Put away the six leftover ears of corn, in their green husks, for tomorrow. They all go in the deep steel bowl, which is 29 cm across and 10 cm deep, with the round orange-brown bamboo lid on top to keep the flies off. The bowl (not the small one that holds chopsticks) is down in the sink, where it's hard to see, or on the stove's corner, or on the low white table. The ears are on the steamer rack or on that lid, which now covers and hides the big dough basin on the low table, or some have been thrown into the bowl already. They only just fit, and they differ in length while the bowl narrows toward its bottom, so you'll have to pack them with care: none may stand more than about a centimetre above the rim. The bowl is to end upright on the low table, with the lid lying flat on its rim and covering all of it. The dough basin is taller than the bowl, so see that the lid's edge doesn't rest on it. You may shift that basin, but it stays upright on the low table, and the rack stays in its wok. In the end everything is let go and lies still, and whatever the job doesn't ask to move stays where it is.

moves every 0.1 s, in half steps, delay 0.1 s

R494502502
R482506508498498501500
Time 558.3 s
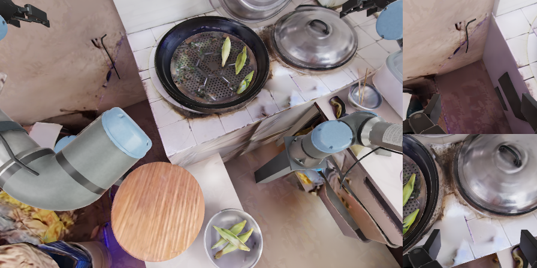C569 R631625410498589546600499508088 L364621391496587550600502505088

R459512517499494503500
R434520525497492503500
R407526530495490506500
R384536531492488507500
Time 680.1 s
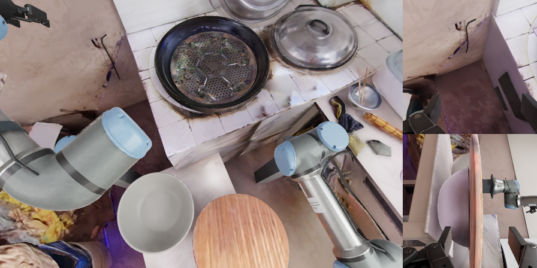C569 R605778169410496543504400498066 L364621391496587550600502505088

done
